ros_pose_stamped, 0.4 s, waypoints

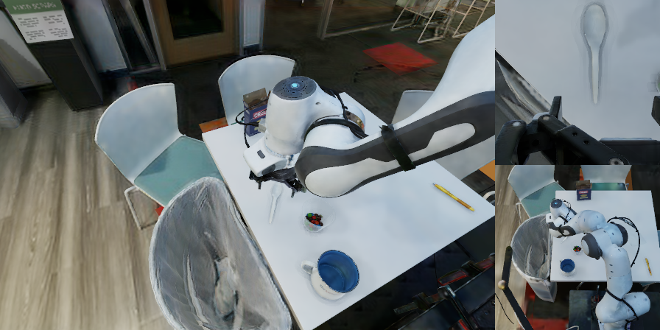R 597 314 117, 8 -6 -99, -67 -74 0, 88. Camera 286 562 672, 59 -29 -76, -43 -90 2
pose: {position: {x: 0.5967, y: 0.3145, z: 0.1167}, orientation: {x: 0.932, y: -0.359, z: 0.048, w: 0.016}}
gripper: {position: 0.0882}

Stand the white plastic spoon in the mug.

pose: {position: {x: 0.5930, y: 0.3186, z: 0.1124}, orientation: {x: 0.939, y: -0.340, z: 0.041, w: 0.015}}
